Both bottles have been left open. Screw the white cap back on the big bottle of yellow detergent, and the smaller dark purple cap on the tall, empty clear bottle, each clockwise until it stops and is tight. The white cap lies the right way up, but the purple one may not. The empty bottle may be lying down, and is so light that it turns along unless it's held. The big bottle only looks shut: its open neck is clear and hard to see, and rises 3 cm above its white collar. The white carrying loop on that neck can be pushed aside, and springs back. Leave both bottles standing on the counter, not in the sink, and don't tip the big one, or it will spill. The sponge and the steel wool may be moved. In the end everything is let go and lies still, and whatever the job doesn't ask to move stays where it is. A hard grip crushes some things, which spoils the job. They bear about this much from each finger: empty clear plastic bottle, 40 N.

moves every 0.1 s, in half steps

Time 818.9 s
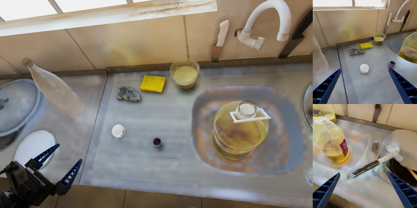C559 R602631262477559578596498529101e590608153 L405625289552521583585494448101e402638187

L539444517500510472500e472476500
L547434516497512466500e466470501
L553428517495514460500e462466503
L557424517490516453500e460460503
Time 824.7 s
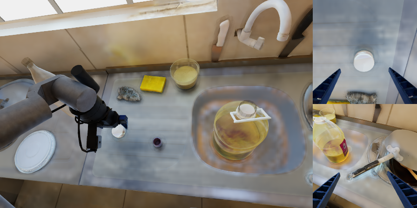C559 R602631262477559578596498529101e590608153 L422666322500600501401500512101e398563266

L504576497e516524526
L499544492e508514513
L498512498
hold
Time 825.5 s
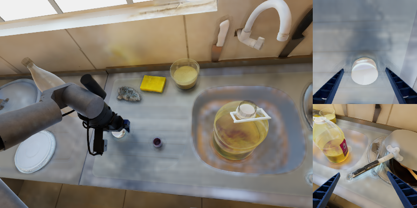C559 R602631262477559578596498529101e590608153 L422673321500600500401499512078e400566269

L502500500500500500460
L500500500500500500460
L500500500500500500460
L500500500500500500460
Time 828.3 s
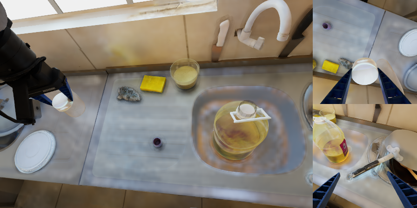C559 R602631262477559578596498529101e590608153 L408600319498600497402497479052e412539255

L502426484507494495490e509478475
L499470494e505492489
L498494500
hold
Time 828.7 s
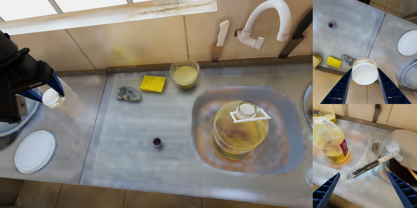C559 R602631262477559578596498529101e591608154 L408593317500600500403500477052e413537252

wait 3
R492496515502496500500e511502509
R467486553506486501500e539506535
R432472596510474503500e572508571
R400454623512464500500e593500604
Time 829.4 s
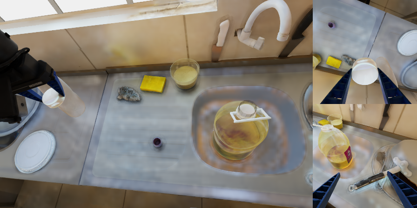C559 R594627275467555577592498540101e599608163 L408593317499600500403499477052e413537253

R376438630513458494500e596482628
R365430617515458488500e587460638
R369432592512462482500e566442630
R388440568509470481500e545432611
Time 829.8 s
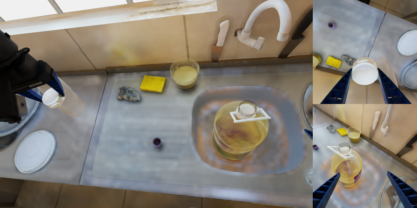C559 R568614297452552571578487562101e615601188 L408593317499600500403499477052e413537253

R415450546510480483500e525436583
R449470525506488487500e512456547
R479488509503494494500e505480520
R496498503
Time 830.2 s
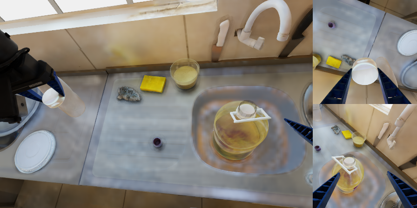C559 R559609302451553569571479567101e618593198 L408593317499600500403499477052e413537253

hold
hold
hold
R498502500e500500502
R492504501496500503500e501500508
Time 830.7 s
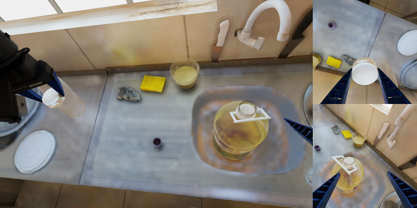C559 R559609302451553569572480567101e618593198 L408593317499600500403499477052e413537253

R482506502493500505500e502502518
R475510505493500505500e502504526
R467512507491502505500e502504532
R458514504489502506500e501502538
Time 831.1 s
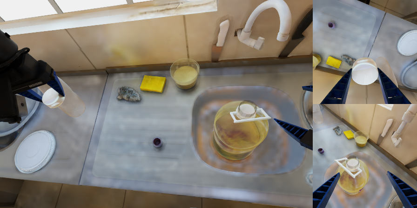C559 R554612303449556566574488567101e618594204 L408593317499600500403499477052e413537253

R454512504488500504500e500500544
R454514504488502504500e500496546
R454514506488502502500e499492549
R456516504488504500500e497488551
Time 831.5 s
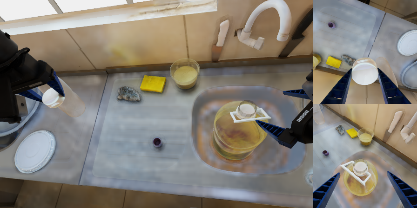C559 R545616304450561561576497565101e618593213 L408593317499600500403499477052e413537253

R458512506490506499500e495482549
R462510505492506497500e494478547
R471508506491510495500e492474543
R477506507493510495500e491472540
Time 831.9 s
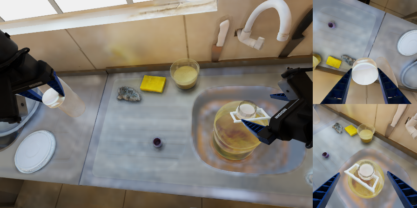C559 R539619306455566560581502559101e617589222 L408593317499600500403499477052e413537253

R483504508495510495500e490472534
R489504508497512494500e492472527
R493500507499512494500e491472523
R497498506499510496500e492474517
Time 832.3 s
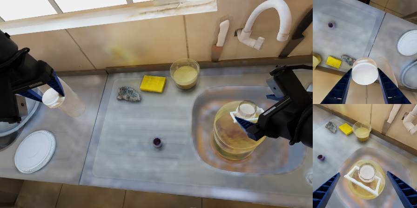C559 R537620307462569562586501551101e615584227 L408593317499600500403499477052e413537253

R499496508501508496500e494480513
R501498506501506496500e495484509
Re497490505
Re498496500
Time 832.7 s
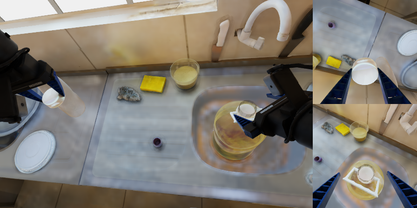C559 R537620308466570563588499548101e614581229 L408593317499600500403499477052e413537253

hold
hold
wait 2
R499506508500502500460
R498514512500502500460
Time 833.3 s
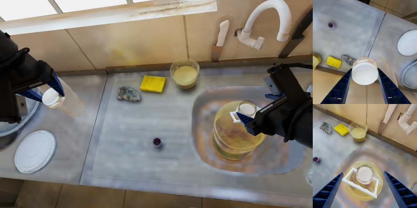C559 R537620309467569564588499547078e614581230 L408593317499600500403499477052e413537253

R495516511500500500473
R497516508498500500492
R497518506
R497518506
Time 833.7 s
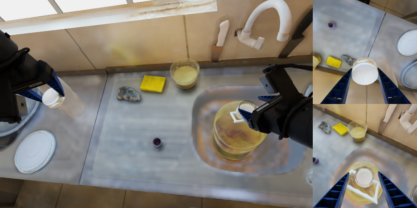C559 R537623311467570564588498547061e613584232 L408593317499600500403499477052e413537253

R497518506
R497516505
R496514503
R498512502
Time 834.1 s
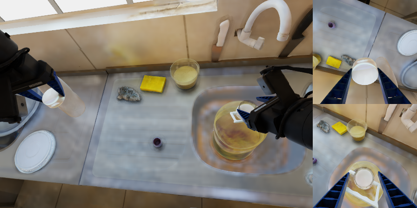C559 R536626312467570564588498547061e613585233 L408593317499600500403499477052e413537253

R498512502
R498512500
R498512500
R498510500
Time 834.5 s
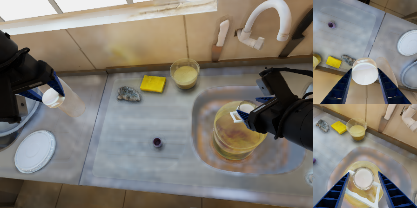C559 R536627313467570564588499547061e613586233 L408593317499600500403499477052e413537253

R498510500
R498510500
R498510498
R496508499
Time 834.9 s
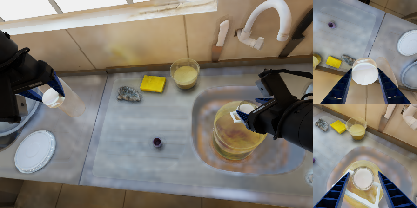C559 R536629313467570564588499547061e613587233 L408593317499600500403499477052e413537253

R496508501
R498510500
R498510500
R498510500
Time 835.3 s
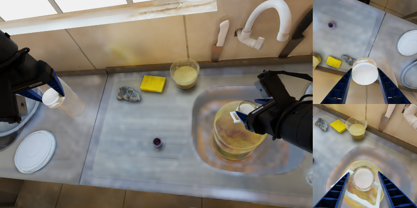C559 R536630313467570564588498547061e613587233 L408593317499600500403499477052e413537253

R498510500
R498508498
R498504498
hold
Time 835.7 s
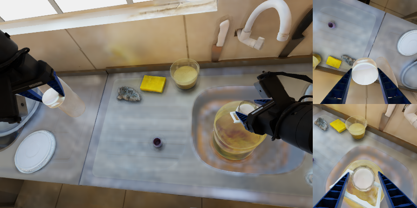C559 R536631313467570564588499547061e613588233 L408593317499600500403499477052e413537253

hold
hold
R498502500500498502460
R500500500500500502460
R502500500500502500460
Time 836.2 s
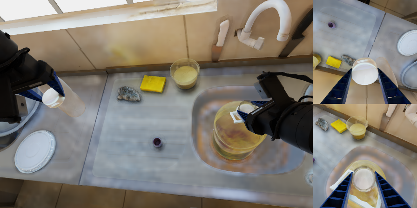C559 R536631313466569564588499547046e613588233 L408593317499600500403499477052e413537253

R500500498500500500460
R500500500500498500460
R500500500500498500460
hold
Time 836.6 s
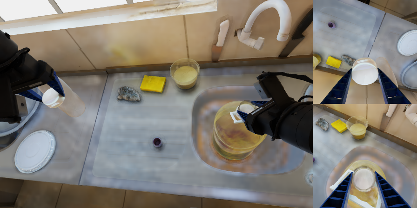C559 R536631313466569563588499548046e613588233 L408593317499600500403499477052e413537253

hold
R500496500
R500490500
R500482500
R500476502
R499468504
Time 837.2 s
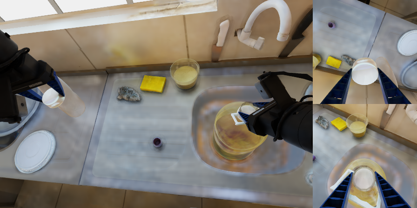C559 R537631311467572561588500548046e613587233 L408593317499600500403499477052e413537253

R497462508
R494464513508500501490
R494464517510500501490
R493464519512498502490
